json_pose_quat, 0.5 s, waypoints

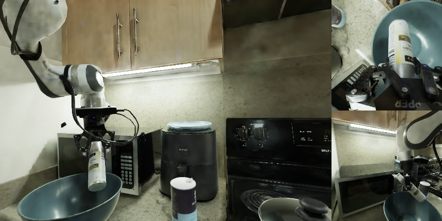R 447 181 217, -10 -16 -98, -71 71 -4, 53. Camera 10 -272 391, 92 38 -1, 38 -92 -2
{"arm": {"position": [0.447, 0.181, 0.217], "rotation": [0.079, 0.380, -0.920, 0.055], "gripper": 0.053}}

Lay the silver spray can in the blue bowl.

{"arm": {"position": [0.420, 0.221, 0.164], "rotation": [0.199, 0.400, -0.889, 0.102], "gripper": 0.032}}
